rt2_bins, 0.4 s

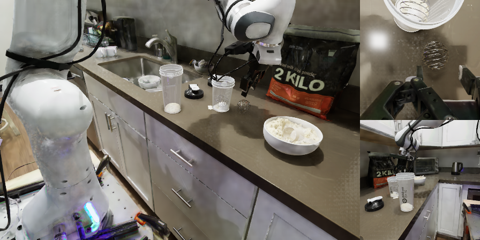R 659 -57 106, 16 26 -95, 98 5 17, 54. Camera -46 -477 432, 56 66 -51, 76 -65 -1

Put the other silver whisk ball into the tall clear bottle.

0 128 128 128 128 128 128 99
